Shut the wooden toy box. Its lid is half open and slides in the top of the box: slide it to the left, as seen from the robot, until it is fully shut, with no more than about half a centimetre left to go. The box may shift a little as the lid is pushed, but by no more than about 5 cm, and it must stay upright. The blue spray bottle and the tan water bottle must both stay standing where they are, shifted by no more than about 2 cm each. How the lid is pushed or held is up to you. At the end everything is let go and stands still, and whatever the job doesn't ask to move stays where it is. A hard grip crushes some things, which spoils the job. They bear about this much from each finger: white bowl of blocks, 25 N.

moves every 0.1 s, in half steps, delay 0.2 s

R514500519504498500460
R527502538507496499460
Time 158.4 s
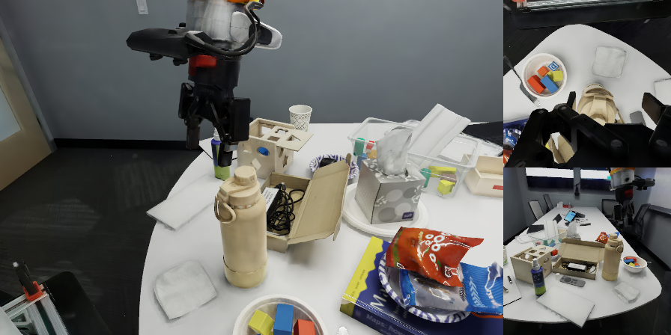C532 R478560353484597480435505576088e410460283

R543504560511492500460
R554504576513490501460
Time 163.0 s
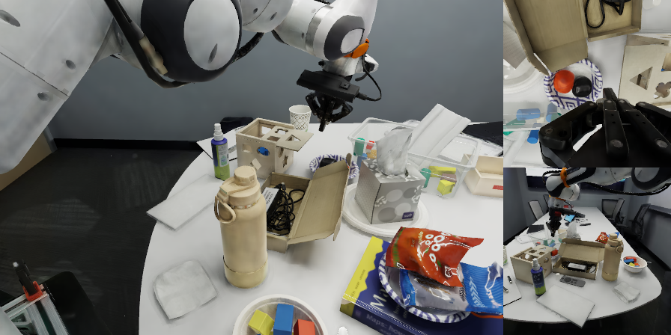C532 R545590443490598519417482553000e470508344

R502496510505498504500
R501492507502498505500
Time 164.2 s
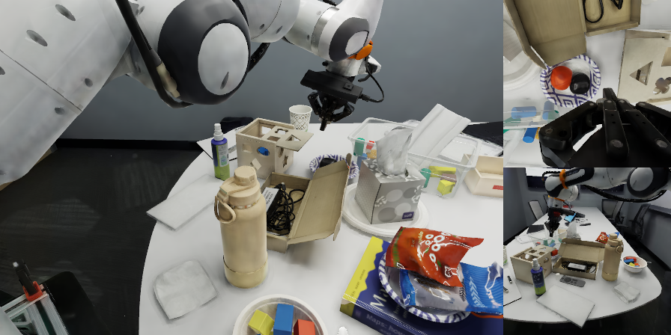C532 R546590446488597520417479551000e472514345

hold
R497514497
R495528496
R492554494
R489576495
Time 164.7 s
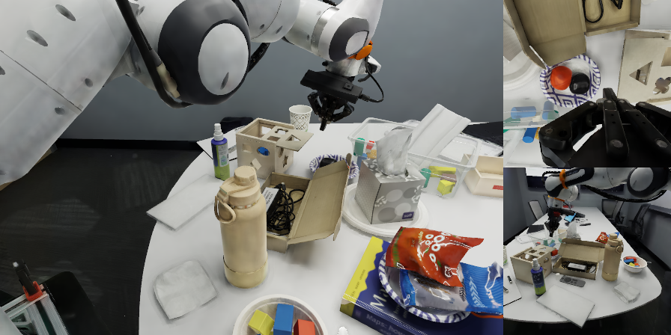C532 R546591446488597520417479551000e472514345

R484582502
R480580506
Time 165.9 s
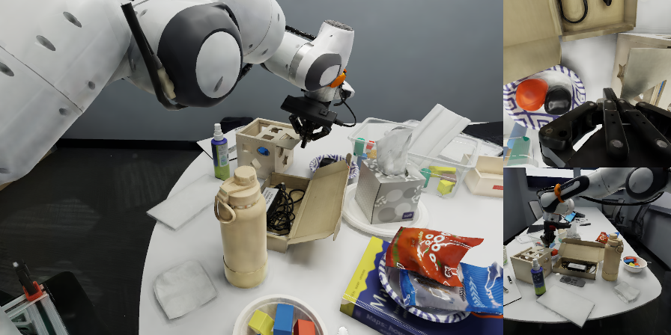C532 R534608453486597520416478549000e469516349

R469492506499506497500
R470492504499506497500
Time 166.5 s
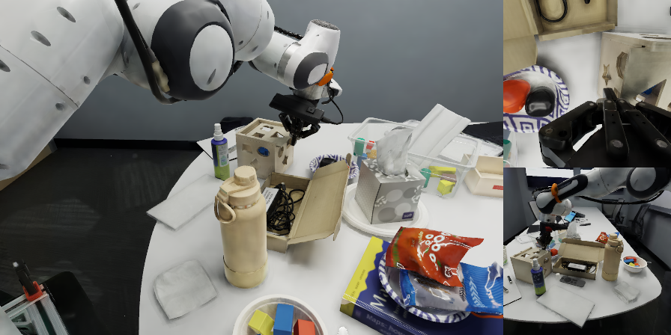C532 R527608457486597520416478549000e466515350

R478494501497506497500
R478494501499504497500
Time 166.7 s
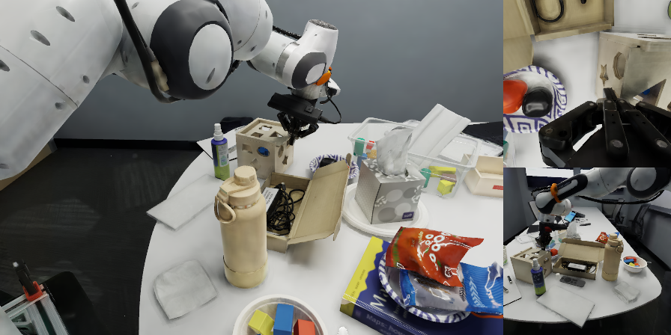C532 R526607458486597520416477549000e466515351

R484494497499504497500
R490494493499506497500
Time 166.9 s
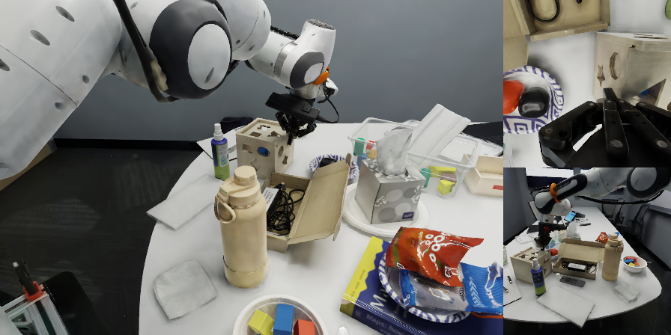C532 R525607458486597520416477549000e466515351

R491494492498506495500
R491494492498506495500
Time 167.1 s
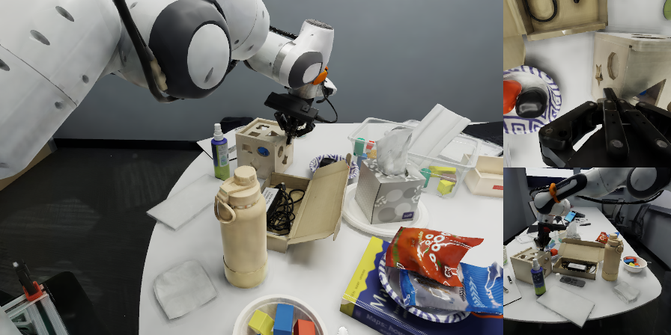C532 R524607459486597520416477549000e465514351

R491494492497506497500
R491494492497504497500
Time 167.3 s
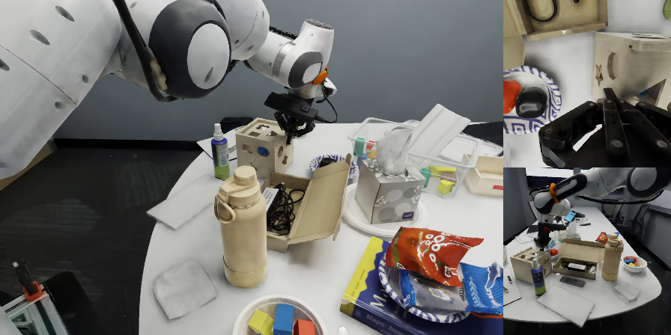C532 R524607459486597520416477549000e465514351

R491496490
R492504488
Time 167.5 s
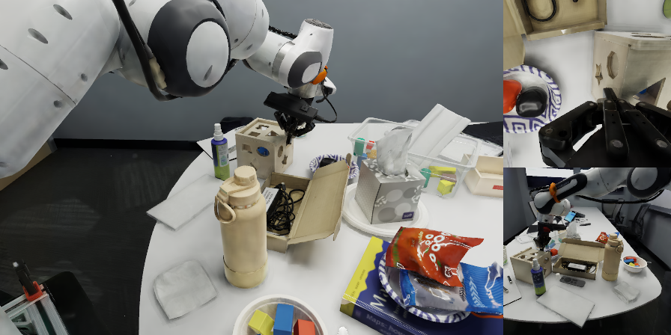C532 R524607459486597521416477550000e465514351

R493510486
R497514488
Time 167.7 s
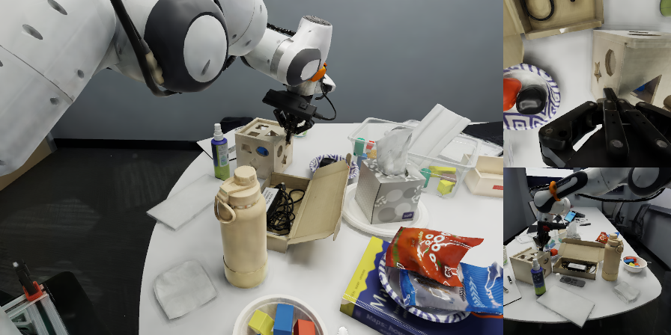C532 R524605460487597521417478551000e465512351

R501514492
R504510495
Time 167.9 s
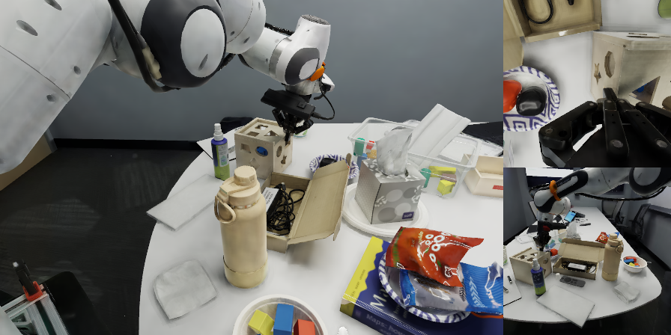C532 R523605459487597520417478551000e464511350

R504504500
R505500502
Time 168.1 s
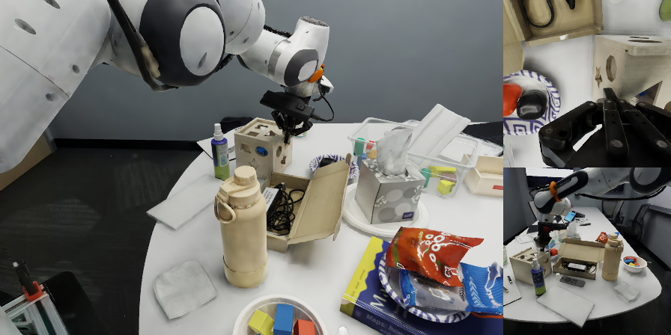C532 R522606458487597519417479551000e464511350

R505498502
R505498504
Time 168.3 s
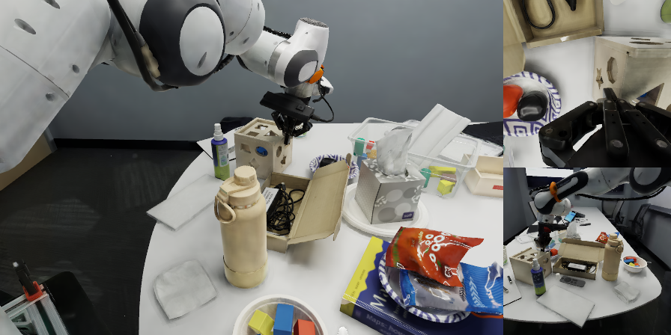C532 R522607457487597519417479551000e464511350

R505498504
R503498503
R503498503
R503500503
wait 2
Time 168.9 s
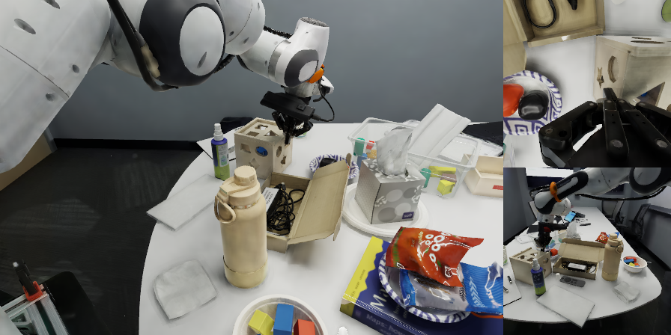C532 R523607458488597519417479551000e464511350

hold
hold
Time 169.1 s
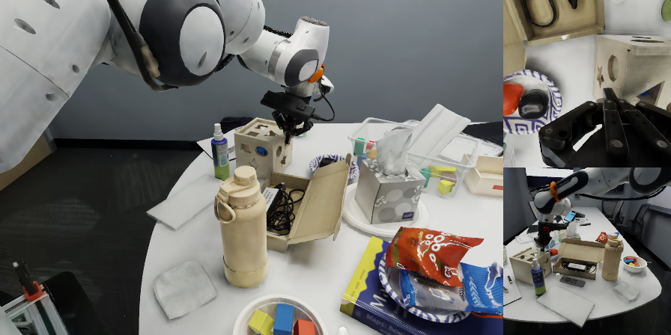C532 R523606458488597519417479551000e464511350

hold
R511496494
R521488487
R531462474
R536440463501500503500
R531414450501500503540
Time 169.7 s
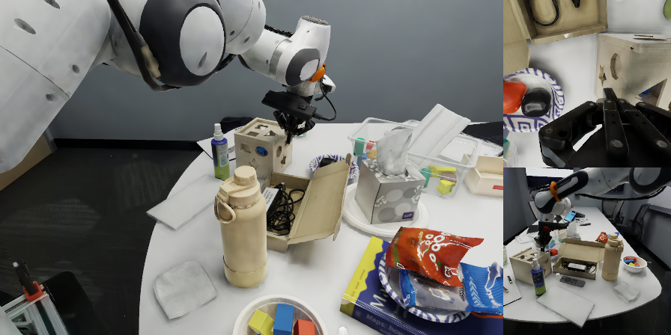C532 R525605457489597519417480552000e464511350

R523394442499498502540
R507386435498498504540
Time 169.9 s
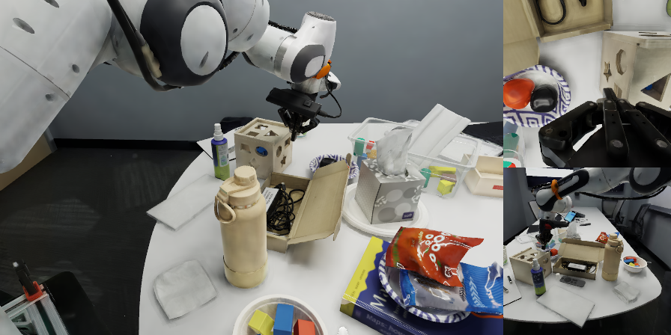C532 R528602456489597520418480553002e465510349

R491390431498496504540
R479414434498496504540
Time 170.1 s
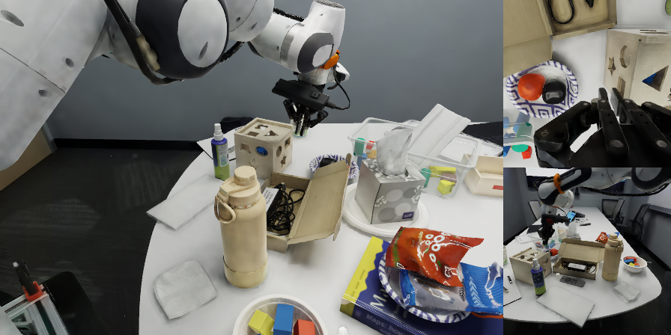C532 R532595453490597521418480554017e466507347

R473436438498494505540
R471464450498494505540
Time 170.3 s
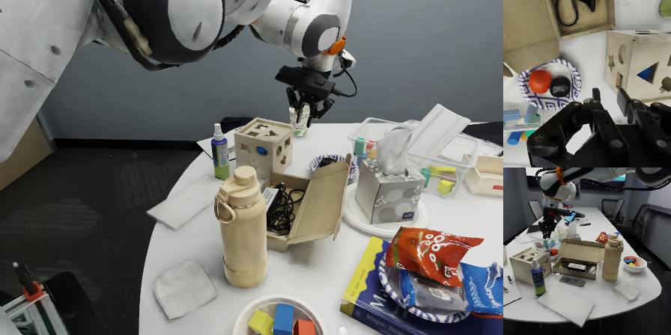C532 R534587450491597521418480554034e465502344

R473484462498494505540
R475496472498494504532
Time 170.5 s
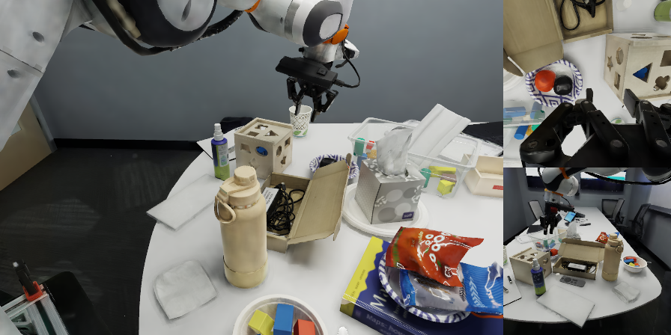C532 R533582447491597521418481554051e464498342

R477500477500494504524
R481498479500494504515
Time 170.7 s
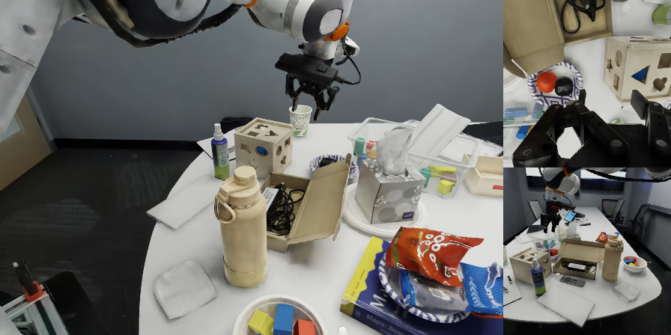C532 R533580446490597520418481554068e463496341

R482494481500496504506
R485494485
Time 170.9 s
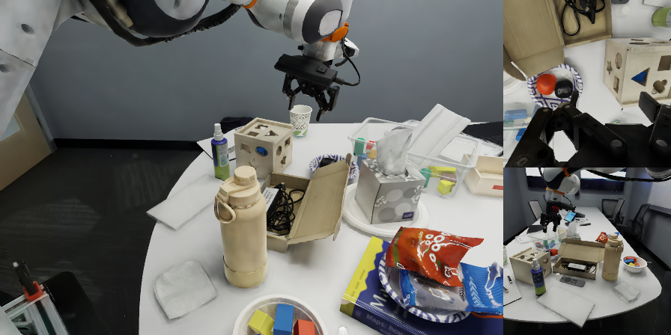C532 R532581445490598520418481554085e463496341

R485496489
R487500494
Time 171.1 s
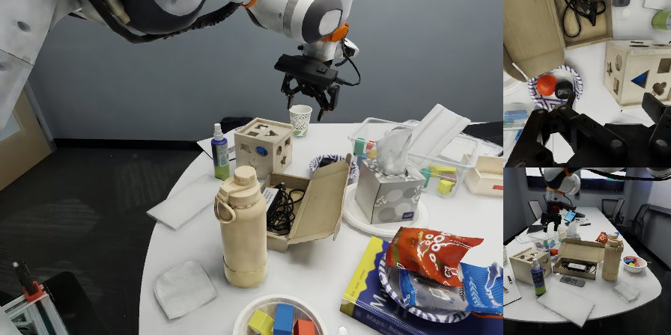C532 R532581444490598519418481553088e463495340

R491502500
R494504504
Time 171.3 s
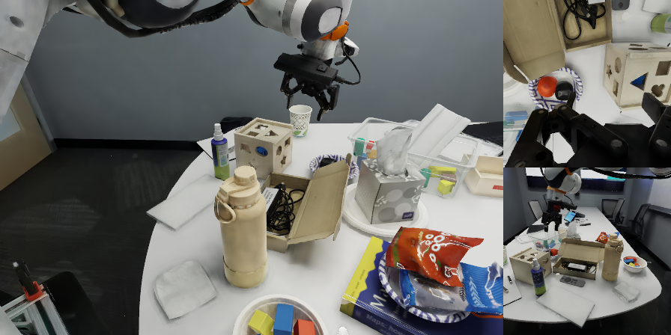C532 R531580443489598519417481553088e462493339

R499502506
R502502505
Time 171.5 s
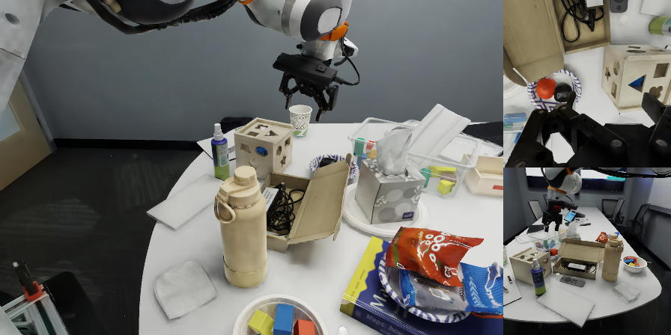C532 R530580442488597519418480553088e462493339

R504500506
R504500506
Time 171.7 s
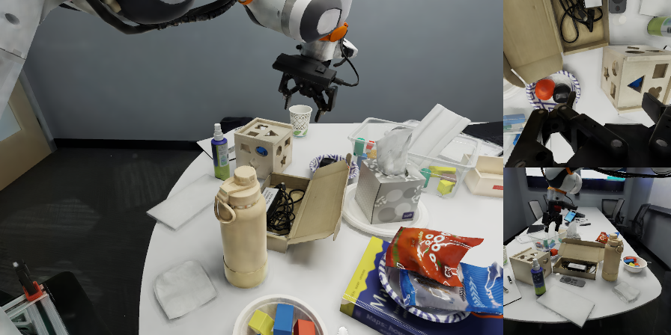C532 R530580442488597519418479553088e462493339

R504500506
R504500506
R505500504
R505500504
R505500504
R505502504
R503502503
R503504503
R503504503
R503504503
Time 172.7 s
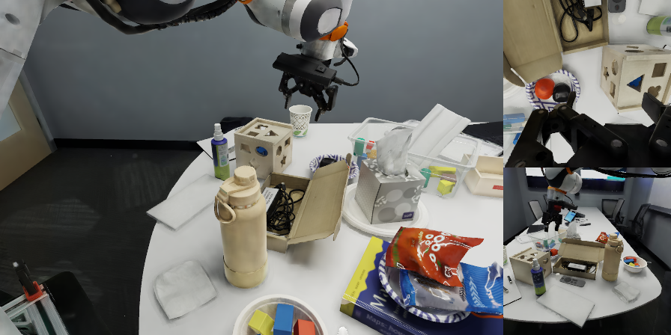C532 R530580443488597520418479553088e462493339

R503504503
hold
hold
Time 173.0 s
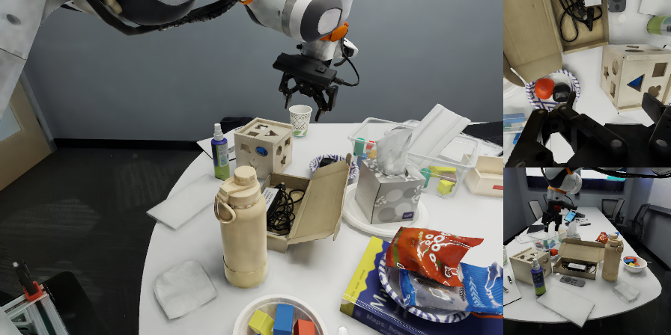C532 R530580443488597520418479553088e462493339

hold
hold
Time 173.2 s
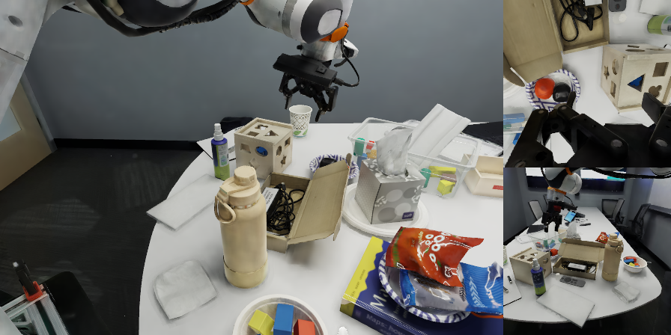C532 R530580443488597520418479553088e463493339

hold
hold
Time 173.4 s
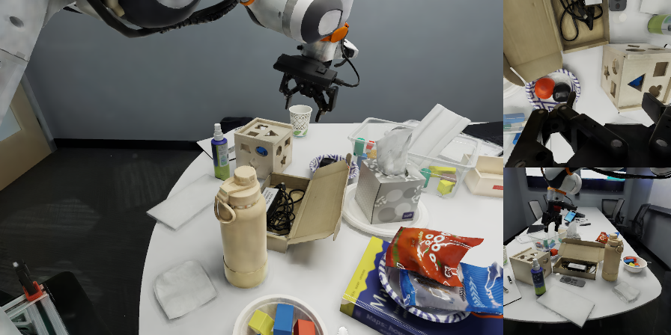C532 R530581443488597520418479553088e463494339

hold
hold
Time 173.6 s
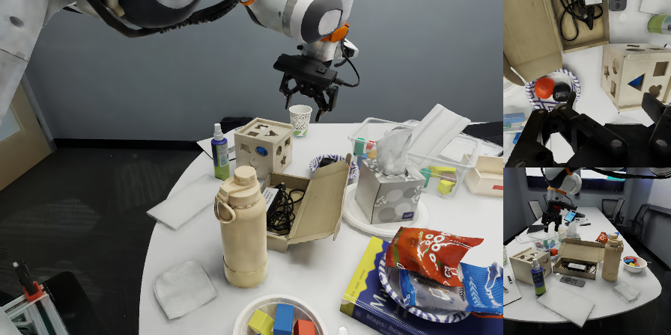C532 R530580443488597520418479553088e463494339

hold
